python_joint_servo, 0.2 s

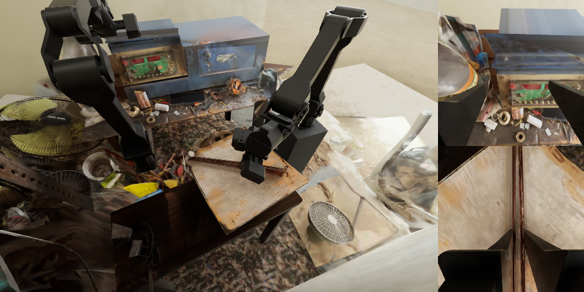R joints 121 98 59 -35 19 60, -133 15 120, 14 39 -91, 86 -51 -8, 12. L joints 0 70 73 -44 1 0, 354 308 357, 76 -1 -64, 0 -100 1, 86. Camera -417 186 592, 62 -20 -76, -32 -95 -1
right.servo_j([2.119, 1.709, 1.024, -0.609, 0.330, 1.053])
right.gripper.move(0.012)
left.servo_j([0.006, 1.221, 1.281, -0.762, 0.014, -0.007])
left.gripper.move(0.086)

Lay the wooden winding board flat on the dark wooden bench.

right.servo_j([2.191, 1.825, 1.012, -0.508, 0.355, 1.134])
right.gripper.move(0.000)
